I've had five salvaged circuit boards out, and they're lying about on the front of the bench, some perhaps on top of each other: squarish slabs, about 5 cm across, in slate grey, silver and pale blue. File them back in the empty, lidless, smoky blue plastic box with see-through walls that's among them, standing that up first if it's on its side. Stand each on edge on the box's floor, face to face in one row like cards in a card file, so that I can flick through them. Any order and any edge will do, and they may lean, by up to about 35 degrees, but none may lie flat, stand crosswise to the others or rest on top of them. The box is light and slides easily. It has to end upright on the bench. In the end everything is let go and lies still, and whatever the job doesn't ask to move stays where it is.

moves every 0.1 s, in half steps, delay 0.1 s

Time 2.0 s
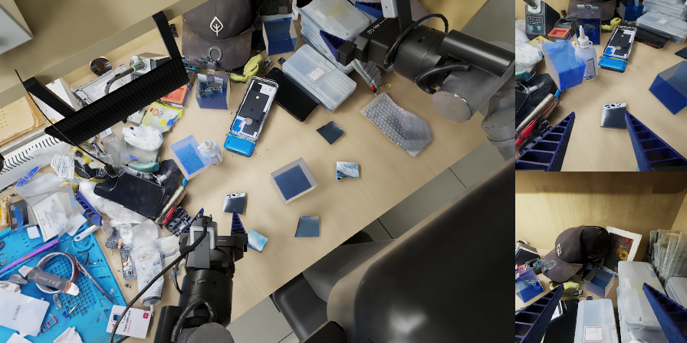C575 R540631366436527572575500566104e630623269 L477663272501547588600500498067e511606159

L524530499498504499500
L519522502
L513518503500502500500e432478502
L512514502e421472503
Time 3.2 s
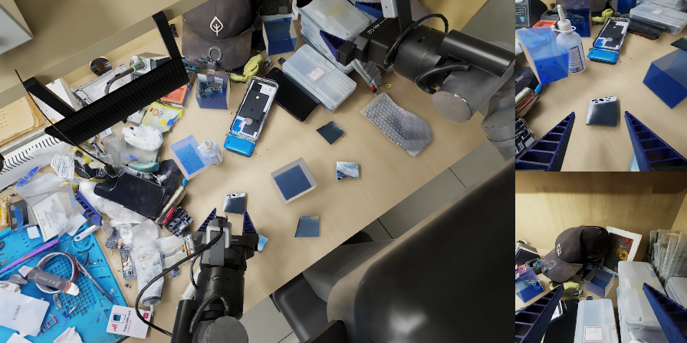C575 R540631366436527572575500566104e630623269 L483671273504547588600500495067e481596159

Le507504498
Le519508495
Le515506494
hold
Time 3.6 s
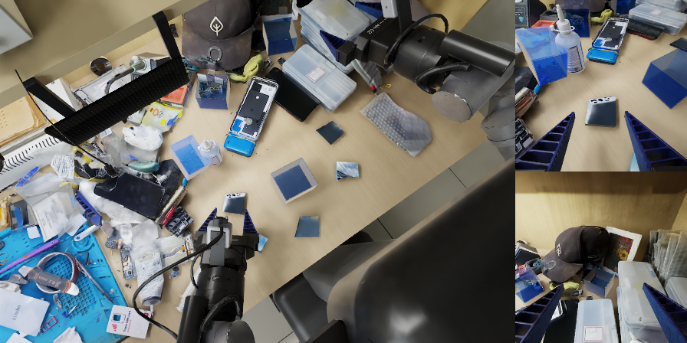C575 R540631366436527572575500566104e630623269 L483671273504546588600500495067e481595160

hold
hold
hold
hold
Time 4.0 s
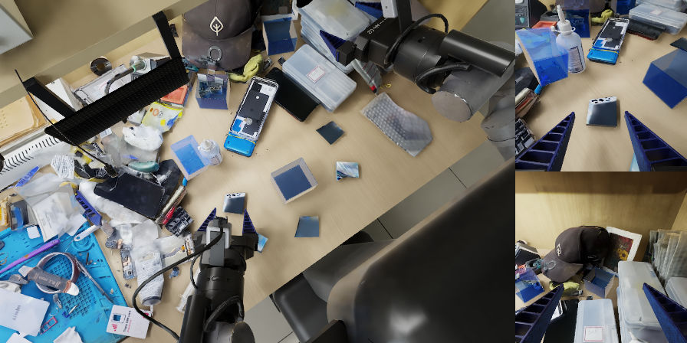C575 R540631366436527572575500566104e630623269 L483671273504546589600500495067e481595160

hold
hold
hold
hold
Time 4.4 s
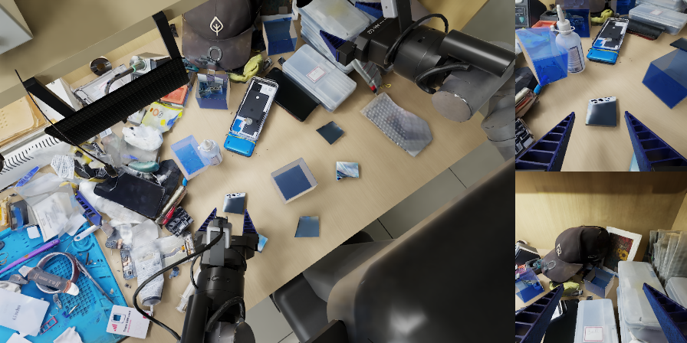C575 R540631366436527572575500566104e630623269 L483671273504546589600500495067e481596160

L502504501
L500508503
L502508504
L502508504
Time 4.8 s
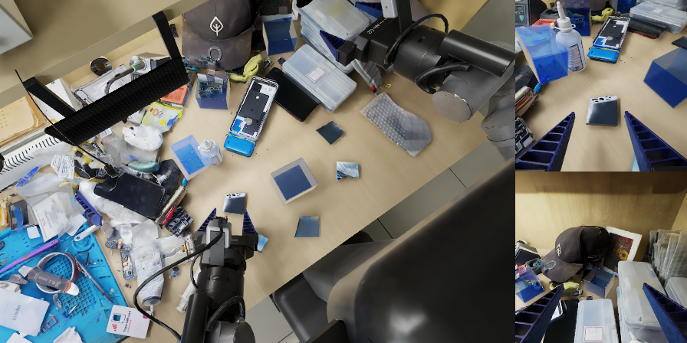C575 R540631366436527572575500566104e630623269 L483672273504547588600500495067e481596160

L503508505
L503508505
L503508505
L503508503
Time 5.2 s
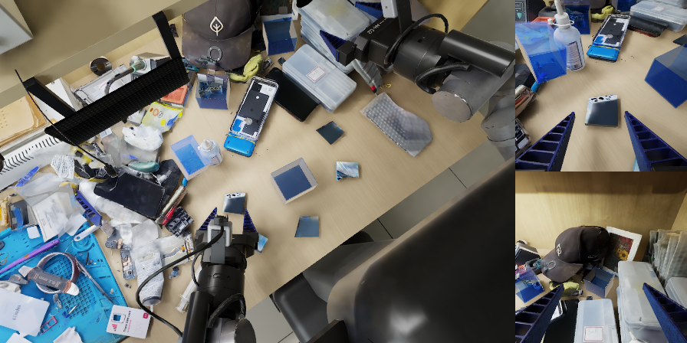C575 R540631366436527572575500566104e630623269 L483674274504547588600500495067e481598161

L503508503
L503508505
L503508505
L503508505
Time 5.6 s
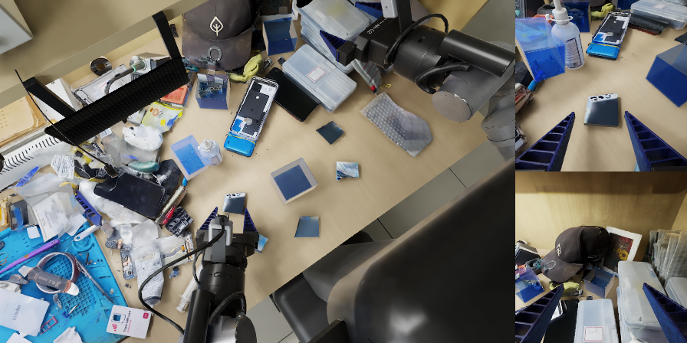C575 R540631366436527572575500566104e630623269 L483676274504547588600500495067e480599162

L502508504
L502508504
L503510503
L503508503
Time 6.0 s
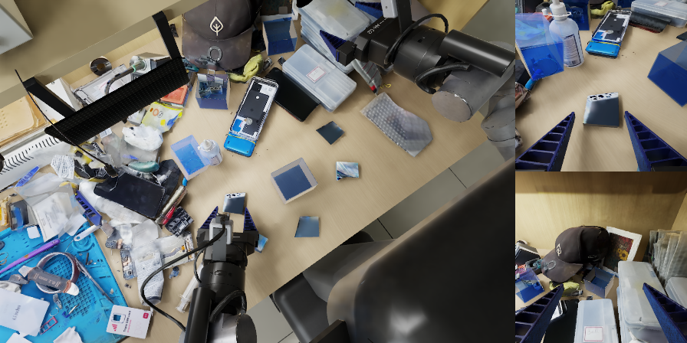C575 R540631366436527572575500566104e630623269 L483678275504547588600500495067e480600163

L503508503
L502508501
L502510501
L502508501
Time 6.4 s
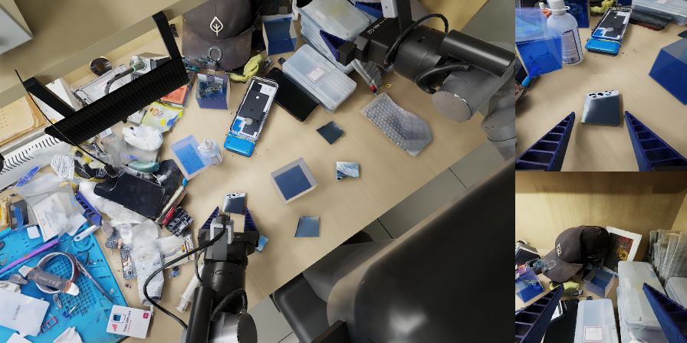C575 R540631366436527572575500566104e630623269 L483680275504546589600500495067e479601164

L503508500
L503508500
L502510501
L502508501
